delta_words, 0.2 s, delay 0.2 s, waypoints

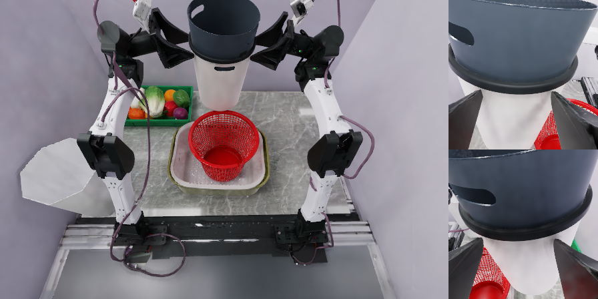R 100 369 578, -98 -17 9, 9 3 100, 86. L -97 362 572, 97 -18 14, 14 -2 -99, 83. Camera 864, 2 86 51, 100 -2 0

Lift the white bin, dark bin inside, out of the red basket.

R left 16 up 5 away 33 tipaway 1 cw 3 tipleft 5 close 1 L right 8 up 2 away 34 tipaway 1 ccw 3 tipright 5
